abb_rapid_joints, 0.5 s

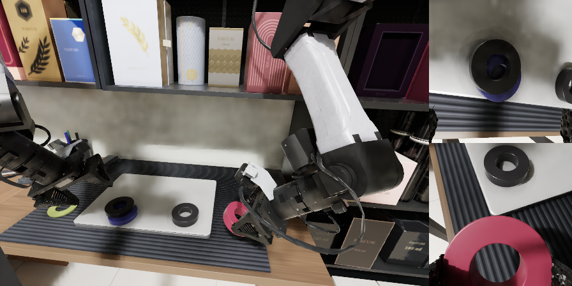R joints 24 195 64 79 -32 -34, 230 -34 102, 26 68 -69, 94 -34 1, 71. L joints 42 178 59 38 33 19, 245 318 121, 45 -34 -82, 22 -85 48, 93. Camera -81 11 398, 92 7 -38, 9 -100 4
T_ROB_R: MoveAbsJ [24.2,195.3,63.8,78.9,-31.7,-34.5], vmax, fine, tool0;
T_ROB_R: g_MoveTo 71.3;
T_ROB_L: MoveAbsJ [41.6,178.5,58.5,37.9,33.2,19.5], vmax, fine, tool0;
T_ROB_L: g_MoveTo 93.3;

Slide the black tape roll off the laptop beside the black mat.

T_ROB_R: MoveAbsJ [12.7,198.9,57.7,80.5,-19.1,-26.8], vmax, fine, tool0;
T_ROB_R: g_MoveTo 54.3;
T_ROB_L: MoveAbsJ [42.2,179.3,65.2,42.1,13.5,11.7], vmax, fine, tool0;
T_ROB_L: g_MoveTo 93.9;
